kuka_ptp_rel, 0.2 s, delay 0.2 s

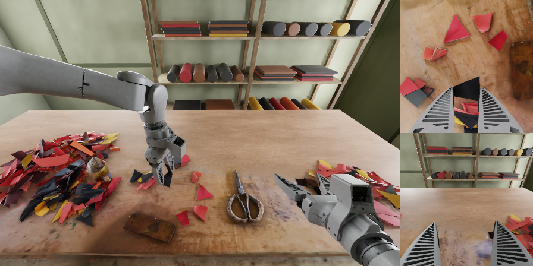R joints -143 5 9 -167 4 -25 6, 216 -276 162, 93 -4 -36, -3 -100 3, 119. L joints -35 49 119 -120 -18 40 -63, 302 160 62, 0 0 -100, -91 41 0, 56. Base. Camera -113 25 568, 81 0 -58, 0 -100 0

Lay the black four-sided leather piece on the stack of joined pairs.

L: PTP_REL {A1 -0.36, A2 -2.46, A3 1.51, A4 4.75, A5 -0.55, A6 -4.92, A7 -0.14}
L: GRIP(53.5)
